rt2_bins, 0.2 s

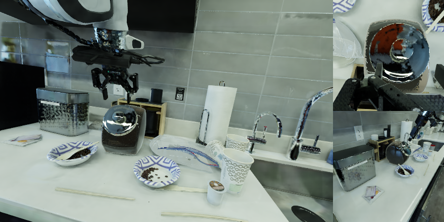R 573 116 232, 30 21 -93, -53 85 2, 80. Camera 267 -280 301, 84 51 -18, 54 -84 11

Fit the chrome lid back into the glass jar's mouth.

0 127 127 132 128 129 128 26
